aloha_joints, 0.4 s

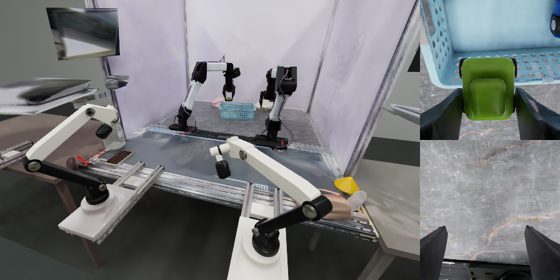R joints 12 66 58 -60 0 12, 217 -252 141, 36 7 -93, 2 -100 -7, 74. L joints -38 119 116 -74 -11 -44, 343 47 150, 29 0 -96, 13 -99 3, 46. Camera -1119 -234 550, 85 25 -46, 29 -96 0
[-0.660, 2.076, 2.028, -1.289, -0.185, -0.776, 0.54, 0.201, 1.158, 1.006, -1.045, 0.008, 0.209, 0.87]

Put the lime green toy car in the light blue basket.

[-0.687, 2.183, 2.103, -1.205, -0.231, -0.725, 0.01, 0.201, 1.158, 1.006, -1.045, 0.008, 0.209, 0.89]
